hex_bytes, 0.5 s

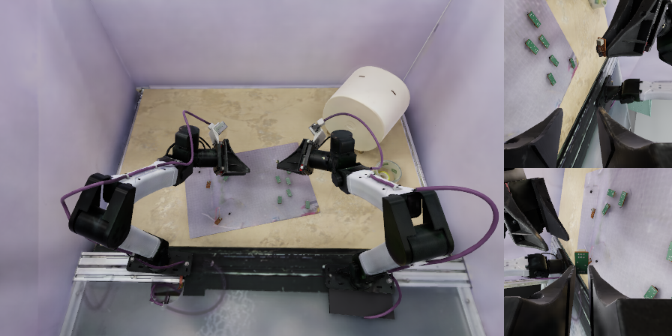R 74 764 436, -86 31 41, 42 89 20, 12. L -49 765 421, 93 32 18, 36 -89 -29, 36. Camera 915, -3 87 48, 100 3 0

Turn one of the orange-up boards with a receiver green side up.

7C09F778D3DA7125E9FFF6196C0788BD6651A05954
